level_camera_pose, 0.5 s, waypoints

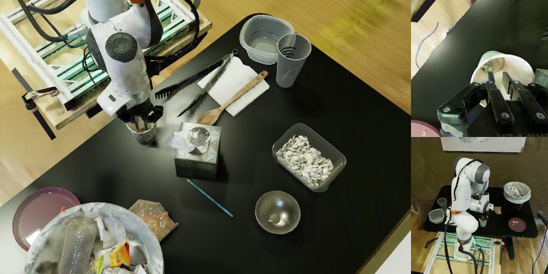R -180 1079 600, 0 100 0, 100 0 -4, 21. Camera 1168, 0 89 46, 100 0 0
R455770400500600500600500496021

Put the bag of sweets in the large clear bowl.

R457753395498600500600502503000
